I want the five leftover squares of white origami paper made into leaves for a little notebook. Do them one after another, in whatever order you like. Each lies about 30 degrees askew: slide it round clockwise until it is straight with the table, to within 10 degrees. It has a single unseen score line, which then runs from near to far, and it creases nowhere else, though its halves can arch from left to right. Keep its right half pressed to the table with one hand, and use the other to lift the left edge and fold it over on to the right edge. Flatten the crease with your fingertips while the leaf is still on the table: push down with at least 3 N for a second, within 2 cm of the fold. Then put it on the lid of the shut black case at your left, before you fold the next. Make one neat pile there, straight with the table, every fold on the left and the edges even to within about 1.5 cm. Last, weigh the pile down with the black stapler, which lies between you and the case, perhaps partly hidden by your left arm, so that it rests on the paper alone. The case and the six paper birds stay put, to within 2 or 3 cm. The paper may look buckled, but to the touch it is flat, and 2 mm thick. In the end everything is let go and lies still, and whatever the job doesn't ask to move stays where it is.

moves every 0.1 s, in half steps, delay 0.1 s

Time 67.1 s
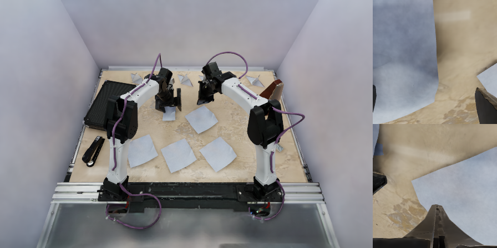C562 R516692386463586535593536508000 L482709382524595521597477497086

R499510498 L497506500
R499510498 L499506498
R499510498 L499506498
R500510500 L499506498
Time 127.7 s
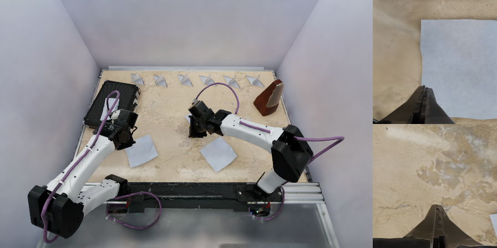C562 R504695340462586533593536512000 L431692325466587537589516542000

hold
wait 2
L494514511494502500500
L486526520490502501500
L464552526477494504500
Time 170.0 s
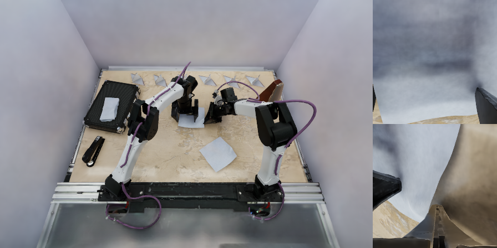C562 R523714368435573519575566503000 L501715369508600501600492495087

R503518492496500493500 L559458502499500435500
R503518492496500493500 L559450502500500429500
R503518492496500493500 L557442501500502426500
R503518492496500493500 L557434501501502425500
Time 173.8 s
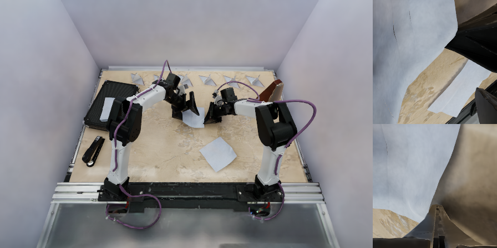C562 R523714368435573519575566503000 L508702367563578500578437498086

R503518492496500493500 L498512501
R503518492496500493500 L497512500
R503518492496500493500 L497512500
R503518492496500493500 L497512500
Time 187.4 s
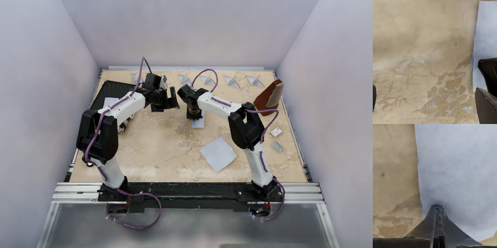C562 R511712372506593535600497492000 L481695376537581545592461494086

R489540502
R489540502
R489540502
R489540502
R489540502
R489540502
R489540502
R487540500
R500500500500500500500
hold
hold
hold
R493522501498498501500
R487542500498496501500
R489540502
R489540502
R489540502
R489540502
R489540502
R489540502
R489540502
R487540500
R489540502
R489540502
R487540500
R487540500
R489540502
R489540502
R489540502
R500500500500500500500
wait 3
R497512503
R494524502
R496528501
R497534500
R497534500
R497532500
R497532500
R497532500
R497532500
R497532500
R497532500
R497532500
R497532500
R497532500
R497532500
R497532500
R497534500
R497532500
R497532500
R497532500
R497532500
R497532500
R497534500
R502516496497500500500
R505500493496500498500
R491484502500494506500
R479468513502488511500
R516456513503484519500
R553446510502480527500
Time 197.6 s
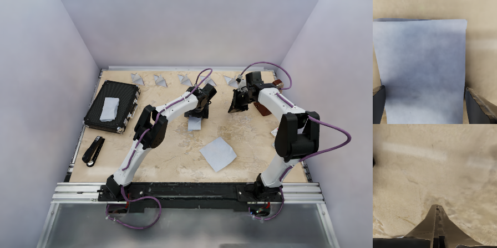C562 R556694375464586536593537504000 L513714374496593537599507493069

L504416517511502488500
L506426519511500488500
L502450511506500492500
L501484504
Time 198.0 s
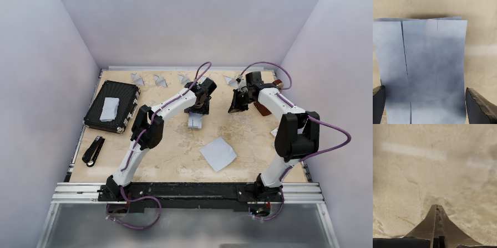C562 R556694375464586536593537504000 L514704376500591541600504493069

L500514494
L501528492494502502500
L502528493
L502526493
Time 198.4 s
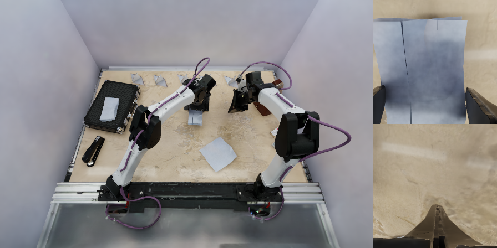C562 R556694375464586536593537504000 L514700377501590543600502493069

L502526493
L500524494
L502520499
L503514500
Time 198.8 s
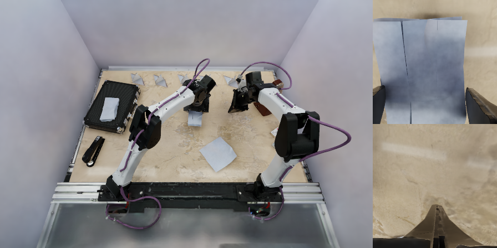C562 R556694375464586536593537504000 L513702376501591541600503493069

L504510505
L504510505
L501510502
L501506502
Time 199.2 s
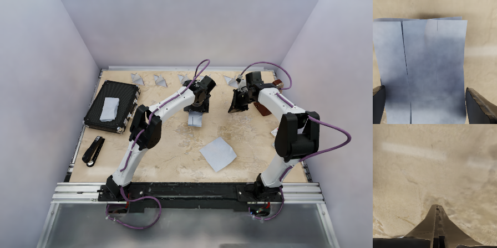C562 R556694375464586536593537504000 L513703376501591541600503493069

hold
hold
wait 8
L478488505503504500500
L455478509503508497500
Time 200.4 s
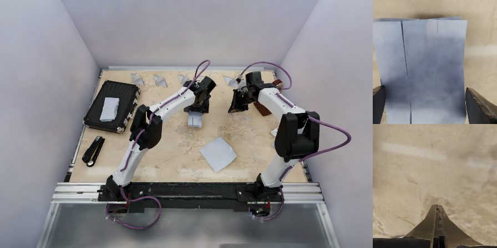C562 R556694375464586536593537504000 L513704376501591541600503493069

L405464506502510499500
L362434505503506497500
L342398512509506492500
L343382520514506488500
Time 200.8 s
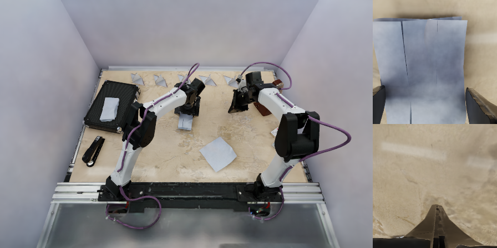C562 R556694375464586535593537504000 L497707374497594535599507490069

L350392516512508490500
L351416507509510492500
L349436503506512495500
L347444500506510498500
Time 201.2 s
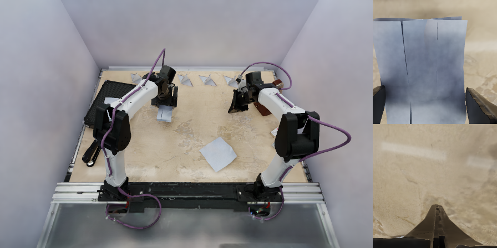C562 R556694375464586535593537504000 L475694378500592539600503492069

R504500489505494493500 L347452503507508496500
R506500476510488487500 L345460501507508496500
R505498454514482480500 L344474497507506496500
R500490442519476476500 L344484497506506498500
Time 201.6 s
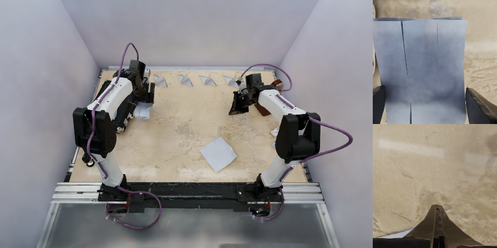C562 R557696371466588534594534504000 L444690380499592538600503495069

R492486436522470473500 L349488496506504498500
R489484435523468472500 L353486498507502496500
R494490434522470470500 L372488499507502496500
R496494434521472472500 L389490503507502496500
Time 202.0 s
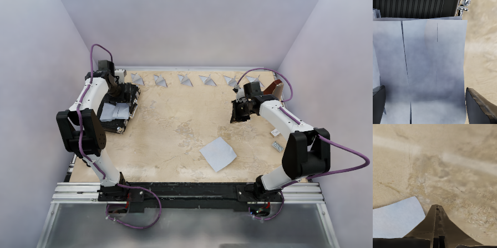C562 R556694358472589536596523518000 L417690379497593538600503500069

R498496433519472470500 L418490515509502498500
R499496435519472470500 L436490524510502499500
R499496432516474470500 L472498519509504498500
R501498428515474468500 L495506512507506496500
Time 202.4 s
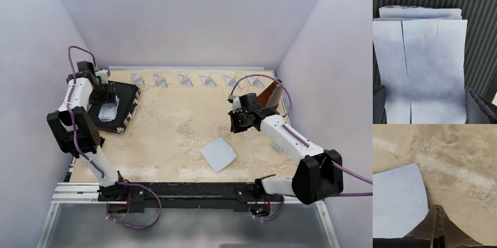C562 R554692345477588540594510533000 L401690379496592539600503504069

R501500428514476470500 L508506512507506496500
R501502428512476471500 L508510506505504496500
R502502438510478475500 L507516502
R501502446509482477500 L507518499
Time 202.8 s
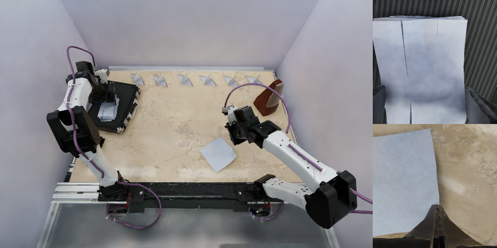C562 R552691333480587545589497546000 L401691381496591541600503502069

R501504462506486482500 L509520498
R501504470505488485500 L510522496
R504506486502494487500 L510518496
R505506493501498492500 L509514498
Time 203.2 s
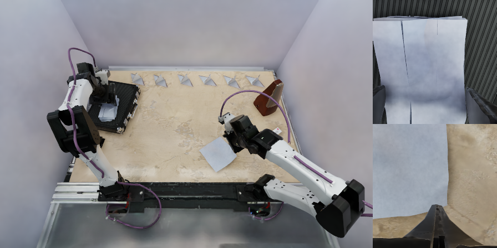C562 R551690326481586547584489554000 L401693380496591541600503502069

R504506502499500493500 L507508499
R504506502500500494500 L509506498
R503506503 L509508498
R503506503 L510508496
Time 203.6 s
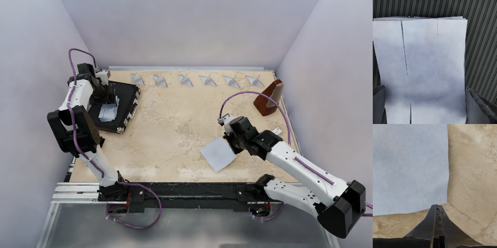C562 R551690326482586547583488554000 L401693381496591541600503502069

R501506502 L509504498
R498504501 L506500500
R498504501 L504496502
L501494502
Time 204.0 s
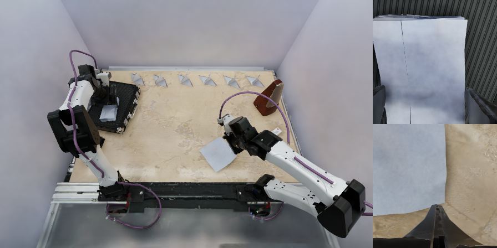C562 R551690326483587547583486554000 L402695380498591541600501502069

L500496500
L500496500
L500496500
L500496500
L499496498
L499496498
L499496498
R509510508501504492500 L500498494497500500518
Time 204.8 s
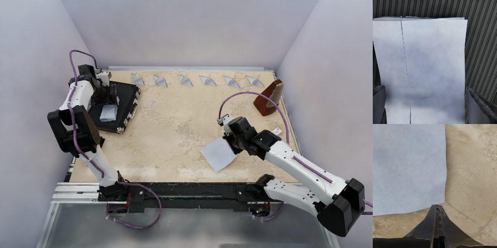C562 R551691326484587547583486554000 L402695380499591541600501501069

R523522514501510486500 L504500489494500500518
R537546516496514474500 L504488486493500498515
R547562515494518468500 L504478480490500498500
R549566514491518468500 L501452492497498500500
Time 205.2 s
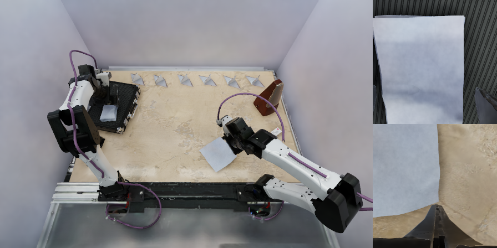C562 R554695326493589545583480553000 L402695380499592540600500501086

R549562514492518470500 L495426510504496502500
R537546518497516479500 L509434508506496500500
R525536520500514484500 L525452492502494499500
R514534517503512492500 L553480467495494497500
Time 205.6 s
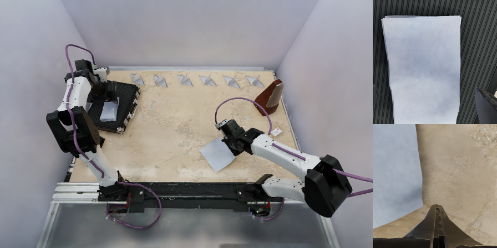C562 R560706327509592538582471550000 L402688381499591542600501502086

R511536509503510495500 L577490455490494495500
R510536502503508497500 L596496446488494495500
R507532499502508499500 L596496446488492495500
R502524499502508499500 L591496446489490496500
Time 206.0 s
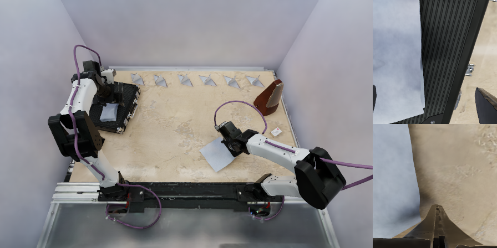C562 R562711327513592537581468549000 L411687377501592540600499501086

R499518496502510499500 L586500444489490496500
R497512487502516499500 L585500445489490496500
R493510480500522500500 L585500448489488496500
R485510468498532501500 L585502448489488496500
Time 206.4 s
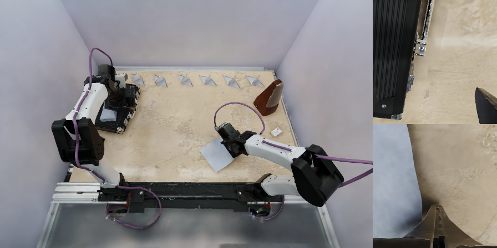C562 R562714327516591538582466546000 L428688369504593536600495500086

R478510456498542504500 L583506447489488496500
R464508446492550507500 L583508447487488498500
R456506440491556508500 L582510448487488498500
R453506440489562509500 L580512449487488498500
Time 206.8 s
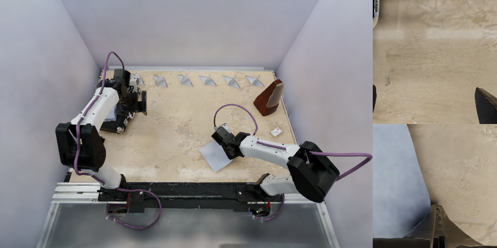C562 R559713325524588540586462532000 L442689363507594533600492501086

R452504441489564509500 L581516446487488498500
R447504448491562511500 L578516446489488499500
R444502456491558511500 L579514448490488498500
R450502464491546508500 L579514451490488498500
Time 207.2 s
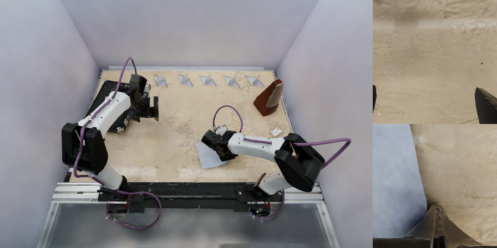C562 R553713320533588534592462512000 L457692356510596527599490501086

R457502471491536508500 L578514456493488498500
R475498474491526505500 L578514459493488498500
R485494476491518505500 L581518459493488498500
R479488481490506513500 L581520462493488498500
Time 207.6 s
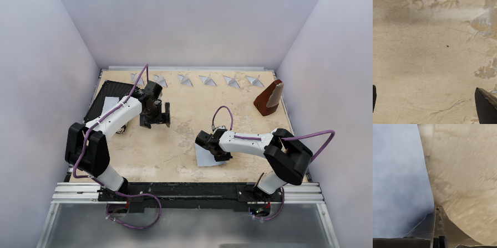C562 R549713318537589529592462500000 L470693348512596523599487502086

R467480489487498522500 L581524462492488499500
R461474497487490543500 L581530462490488501500
R456466507487486564500 L581536462489488502500
R463458519491482579500 L582536464490490501500
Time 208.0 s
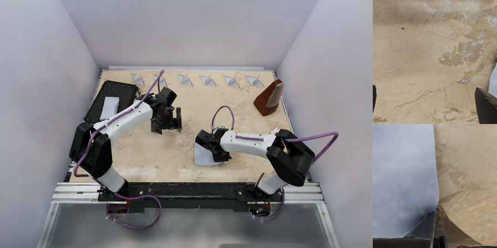C562 R546713316531592525595468501000 L482694342516597521599484502086

R470456520492478586500 L583530468493490501500
R470460520494474587500 L587524472494490500500
R467460523498472589500 L591520474494490500500
R470462526499474585500 L591518477496490498500
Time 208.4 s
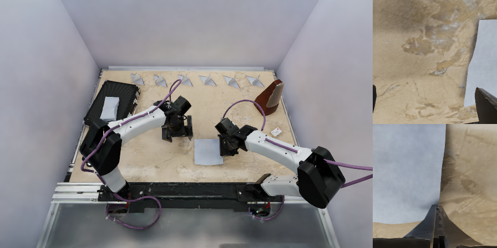C562 R545707321488597523599512503000 L496700333516598514599483503086

R473462526504476581500 L588518477496492498500
R476466524503478571500 L575516480497492500500
R477468520504482563500 L568514484497494500500
R479472515505484549500 L553512488
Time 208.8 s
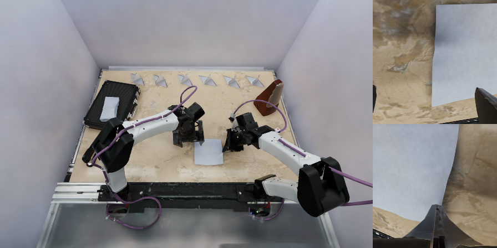C562 R545705326456587522590544504000 L508702328517598512598482503086

R482480510501488538500 L542510493
R486488502501490526500 L527508498
R487488498501492520500 L520504504
R487488498502492514500 L514504507
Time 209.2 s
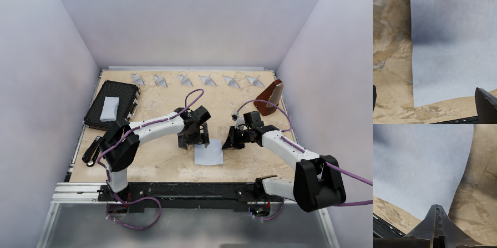C562 R545704328444580521582557506000 L513704326518598511598481504086

R489488496502494511500 L512504508
R490490498501494510500 L511504506
R492490499501496510500 L510506505
R493492498501496507500 L507506505
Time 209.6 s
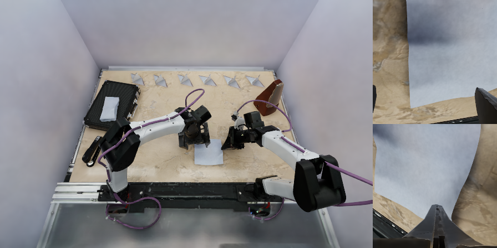C562 R544703328441578521580559508000 L514703327519598511598481505086

R496494498 L501504502
R497498500
L496500501
L494500500
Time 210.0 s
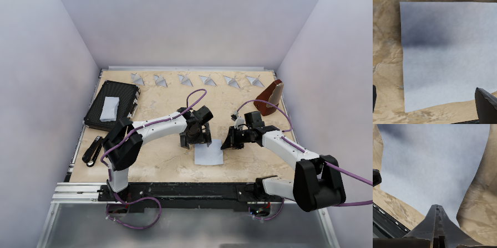C562 R543703328438576520579561509000 L515704327518598512598481506086

L495502497
L495500497
L495500497
L497500497
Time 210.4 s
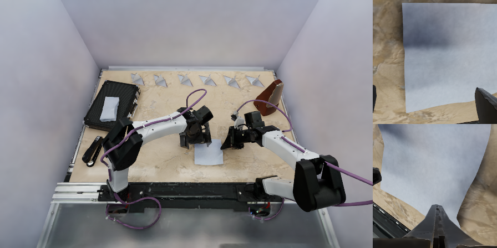C562 R543703328438576520578561510000 L515704327517598512598482506086

hold
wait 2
R497514503500498503500 L503514495491506505500
R494530505500498506500 L508528488484510512500
R496546501495498507500 L522540495482512510500
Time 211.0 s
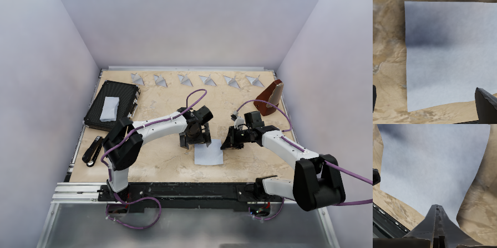C562 R543703328438576520578561509000 L515704327516598511598484506086

R498552494492498507500 L530546498484512509500
R497542497497498505500 L519540494488510505500
R496530498 L510530494493508501500
R496522498503496503500 L502524490494506500500
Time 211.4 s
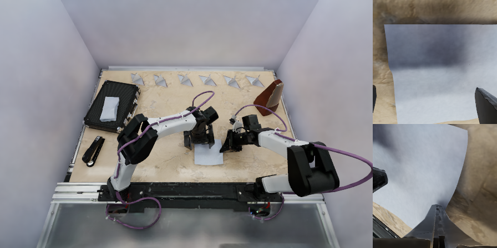C562 R543712327437576516578563506000 L518712328510599505599490504086

R499518498 L501522492496504498500
R500518494500498503500 L499526490496504498500
R504518489 L498530489494504500500
R506518489 L495528488494504500500
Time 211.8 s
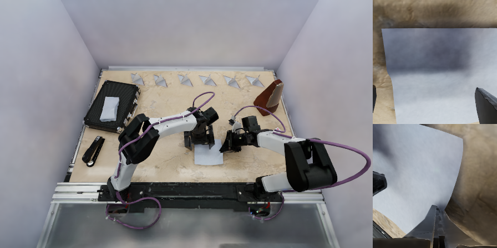C562 R543714327435574516576565507000 L518713328510599504599490503086

R506518489 L496524490494504500500
R508518488495500494500 L496520490496504498500
R508518488496500493500 L498518491496504498500
R508518488496500493500 L498516491
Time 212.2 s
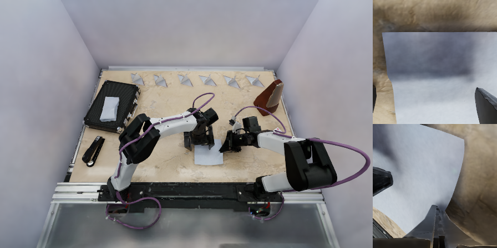C562 R542714328434573517575566508000 L518714328510599504599490503086

R508518488496500493500 L498516491
R508518488496500493500 L498514491
R508516488496500493500 L498510494
R508516488495500494500 L499510496
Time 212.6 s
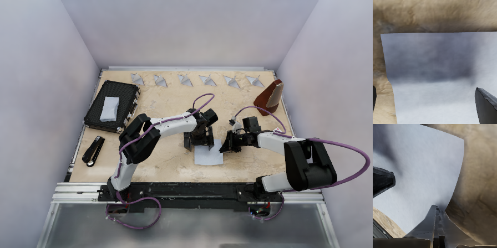C562 R542714328433573517574566508000 L518715327510599503599490502086

R509516489495500494500 L499510496
R508516488495500494500 L499510496
R508516488496500493500 L497510497
R508516488496500493500 L497510497
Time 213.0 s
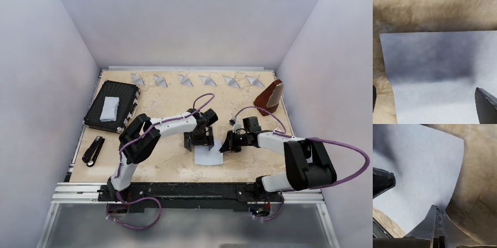C562 R542714328433572517574567507000 L518715327511599503599489501086

R509516489496500493500 L497510497
R509516489496500493500 L497510497
R508516488496500493500 L497510497
R508516488496500493500 L497510497
R508516488496500493500 L505504496
R508516488496500493500 L512498495
R508516488496500493500 L519498494
R509516489496500493500 L524498495
R509516489496500493500 L530498495
R508516488496500493500 L536498496
R508516488496500493500 L541498499
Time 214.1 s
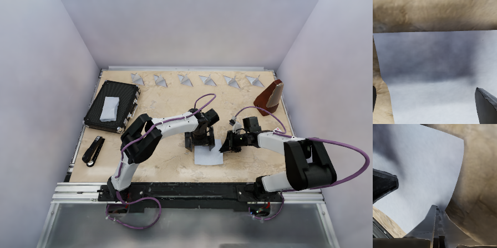C562 R542714328433572517574567507000 L519715327509600502600490500086

R508516488496500493500 L545496501500496494500
R509516489496500493500 L547494502501496489500
R508516488496500493500 L545492503501496483500
R508516488496500493500 L544488505502496475500
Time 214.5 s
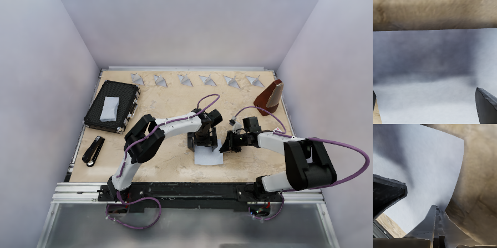C562 R542714328433572517574567507000 L522715326509600502600491500086

R508516488496500493500 L546482505502498466500
R509516489496500493500 L549474505502498456500
R509516489496500493500 L553468507501498449500
R508516488496500493500 L553458507500498442500
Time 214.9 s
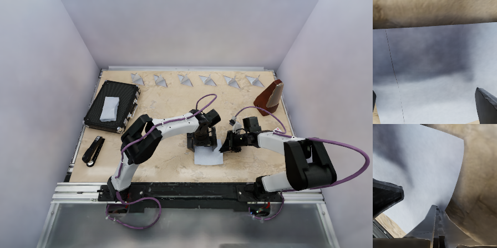C562 R542714328433572517574567507000 L522714326516599503599484500086

R508516488496500493500 L555448505502500435500
R509516489496500493500 L556438507502500429500
R509516489496500493500 L552432511504500431500
R508516488496500493500 L536436511503498436500
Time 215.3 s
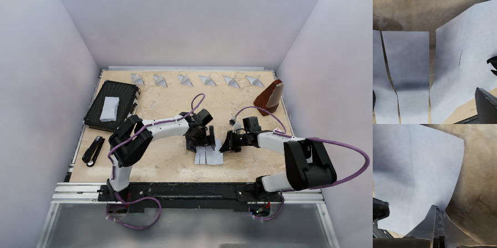C562 R542714328433572517574567508000 L524711325538592501592462501086

R508516488495500491500 L520438511503496442500
R509516489495500491500 L518444511505496456500
R509516489496500493500 L519448513504496468500
R508516488496500493500 L522452513504498478500
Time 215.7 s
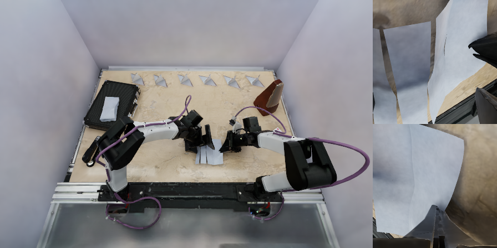C562 R542714328433572517574567508000 L525709324556583501583444503086

R508516488496500493500 L520454514506498482500
R508516488495500491500 L516454515505496485500
R508516488495500491500 L514456517505496488500
R508516488495500491500 L513458515505496488500
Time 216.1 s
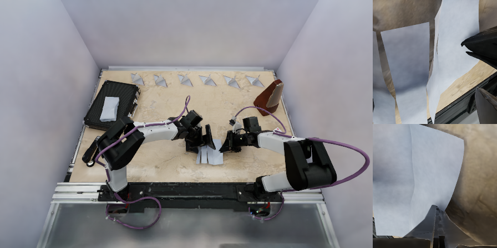C562 R542714328433572517574567508000 L526709324559581500581441502086

R509516489496500493500 L512464511505498490500
R509516489495500491500 L509474511505498493500
R508516488495500491500 L504488507
R509516489496500493500 L502498506
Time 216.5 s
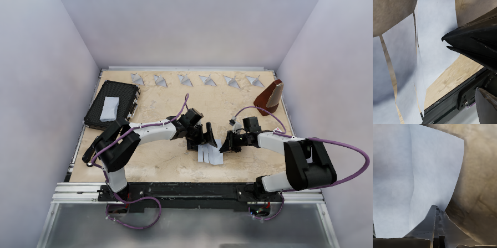C562 R542714328433572517574567508000 L528704325563578503578437502086

R509516489495500491500 L501500504
R509516489495500491500 L501500504
R508516488496500493500 L501500504
R508516488496500493500 L501500504
